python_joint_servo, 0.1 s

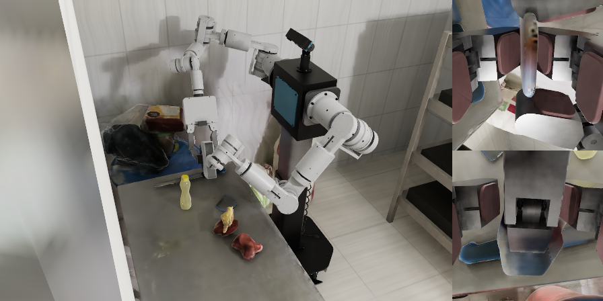R joints 13 68 -6 -81 116 60 -29, 484 -3 146, 10 55 -83, 99 -15 1, 57. L joints -128 -90 117 -96 -71 92 -45, 479 -43 120, -13 -84 -53, -11 -52 85, 17. Camera 909 1477 1232, -28 -78 -56, -94 34 0
right.servo_j([0.230, 1.187, -0.105, -1.408, 2.032, 1.045, -0.506])
right.gripper.move(0.057)
left.servo_j([-2.232, -1.571, 2.042, -1.671, -1.241, 1.602, -0.788])
left.gripper.move(0.017)

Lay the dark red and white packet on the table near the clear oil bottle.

right.servo_j([0.224, 1.181, -0.102, -1.409, 2.036, 1.043, -0.511])
right.gripper.move(0.067)
